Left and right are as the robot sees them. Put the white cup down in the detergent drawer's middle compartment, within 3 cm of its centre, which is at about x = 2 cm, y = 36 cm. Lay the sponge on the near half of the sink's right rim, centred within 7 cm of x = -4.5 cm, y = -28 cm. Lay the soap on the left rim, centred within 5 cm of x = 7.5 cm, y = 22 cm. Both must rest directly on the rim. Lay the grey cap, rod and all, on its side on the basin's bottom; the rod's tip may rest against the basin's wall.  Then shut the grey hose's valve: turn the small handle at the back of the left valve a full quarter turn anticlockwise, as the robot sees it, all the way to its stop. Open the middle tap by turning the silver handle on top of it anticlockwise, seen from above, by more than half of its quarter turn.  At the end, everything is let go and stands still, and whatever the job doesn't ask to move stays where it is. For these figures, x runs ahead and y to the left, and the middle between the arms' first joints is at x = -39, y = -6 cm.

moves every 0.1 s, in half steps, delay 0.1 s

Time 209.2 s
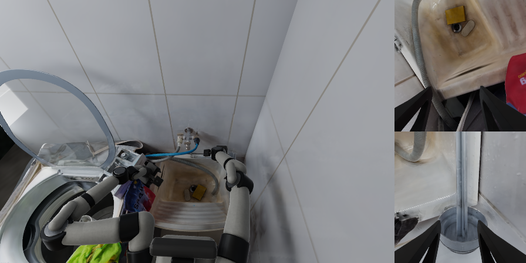C549 R537756416522591534512463592045e535665325 L439742375535591523448539424057e382669288

L546532500482488495500
L546536507478478499500
L565540513476474497500e513586555
L567538512476474499500e525580561
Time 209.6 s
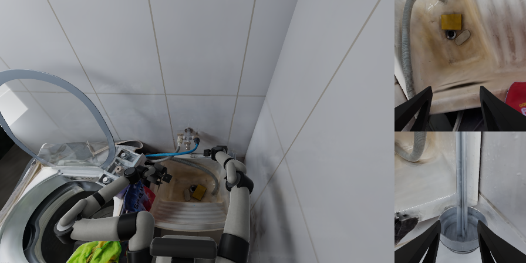C549 R537756416522591534512463592045e535665325 L448750376534593514461528412057e382683296

L565526523478472505500
L564516533482472507500
L571526524480472507500
L569532524480472509500
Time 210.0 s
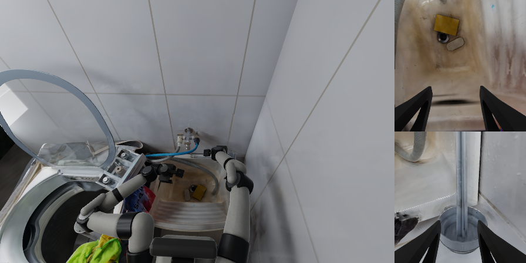C549 R537756416522591534512463592045e535665325 L459757379527596505480510403057e389698308

L568528528485472511500
L566526532487474513500
L545516522492484508500
L543522520494484506500
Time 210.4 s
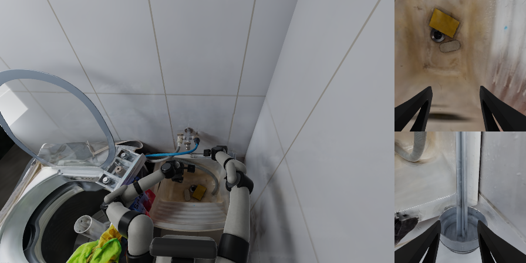C549 R537756416522591534512463592045e535665325 L471764384519598498500498400057e404706322

L539538524493476510500
L539536516492482506500
L542538508494484502500
L535550516496476502500e557528519
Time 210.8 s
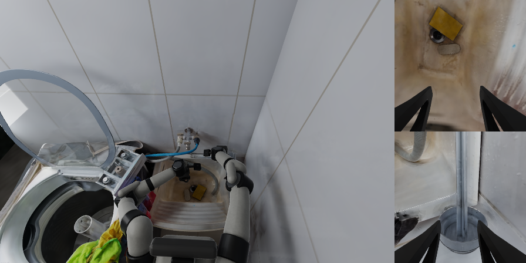C549 R537756416522591534512463592045e535665325 L477771388514599495514493401057e415709328

L541562512496476500500
L500500500500500500500
L500500500500500500500
L483488517504492504500
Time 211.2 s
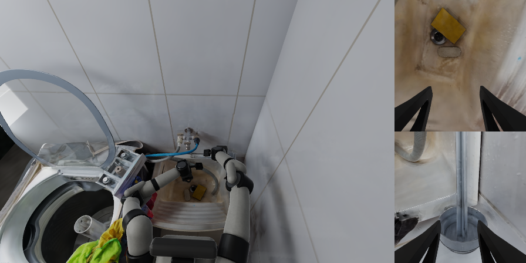C549 R537756416522591534512463592045e535665325 L480774389514599495520492402057e419712330

L488502529506490504500
L502504498
L502504498
L500504498
